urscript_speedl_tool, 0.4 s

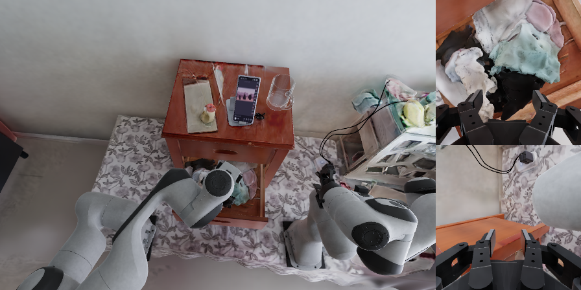R 369 794 294, 7 74 66, -7 67 -74, 35. L 18 905 286, 2 97 23, 83 12 -54, 69. Camera 1133, 2 88 48, 100 -2 0

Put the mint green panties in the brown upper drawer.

speedl(in_tool([0.000, 0.000, 0.000, 0.00, 0.00, 0.00]), a=5) # right
rq_move(149) # right
speedl(in_tool([0.089, 0.072, 0.044, 0.22, -0.10, -0.07]), a=5) # left
rq_move(63) # left
